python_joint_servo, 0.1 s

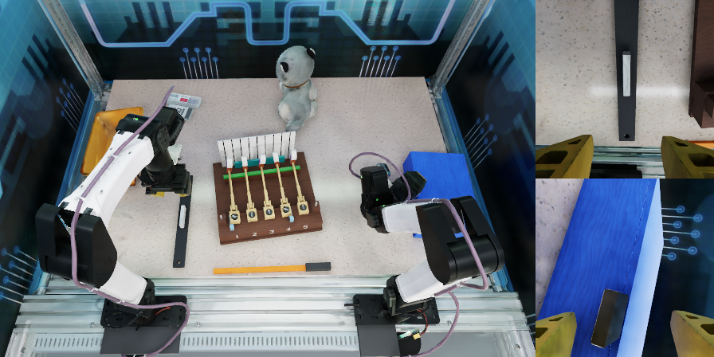R joints 12 88 23 17 59 -48, 301 -388 76, 52 -77 -38, 22 -31 93, 59. L joints -15 88 76 -78 0 -16, 250 238 156, -1 1 -100, 1 -100 -1, 41. Camera -173 7 956, 50 0 -87, -1 -100 0
right.servo_j([0.207, 1.530, 0.404, 0.304, 1.036, -0.837])
right.gripper.move(0.059)
left.servo_j([-0.257, 1.529, 1.321, -1.361, 0.005, -0.273])
left.gripper.move(0.041)

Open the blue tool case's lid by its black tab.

right.servo_j([0.201, 1.508, 0.405, 0.319, 0.998, -0.869])
right.gripper.move(0.060)
left.gripper.move(0.042)
